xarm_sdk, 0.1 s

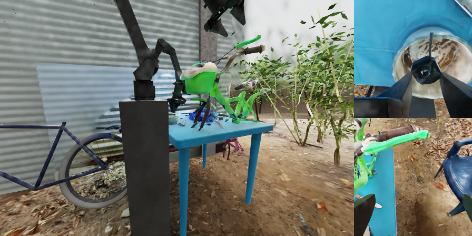R 348 -211 458, 76 0 -65, -1 -100 0, 86. L 213 205 89, -25 -4 -97, 19 -98 -1, 24. Camera -13 -641 205, 29 94 -19, 96 -29 0
right.set_servo_cartesian([348.1, -211.4, 458.0, -179.8, -49.3, -0.6])
right.set_gripper_position(848)
left.set_servo_cartesian([212.7, 204.5, 89.2, -179.4, 14.9, 11.2])
left.set_gripper_position(234)

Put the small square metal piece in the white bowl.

right.set_servo_cartesian([348.1, -211.3, 458.2, -179.8, -49.3, -0.5])
left.set_servo_cartesian([207.4, 200.5, 89.2, -179.9, 14.7, 11.1])
left.set_gripper_position(0)
